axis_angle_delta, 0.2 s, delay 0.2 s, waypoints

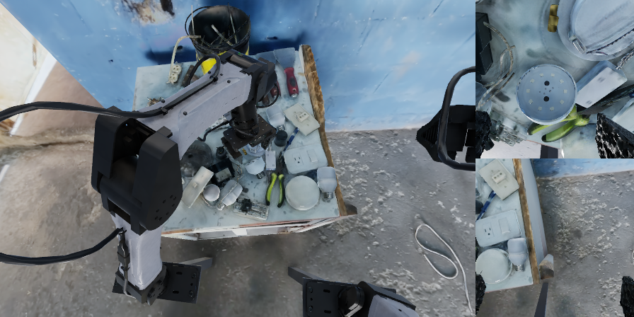R 272 -279 319, 48 -2 -88, -1 -100 1, 94. L 329 22 80, -22 -14 -97, 60 -80 -2, 75. Camera 96 9 613, 37 8 -92, 10 -99 -5

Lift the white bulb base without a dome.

left position: -0.6 -0.5 -3.0; rotation: -0.68 0.74 0.01 5.9; gripper: 7.4
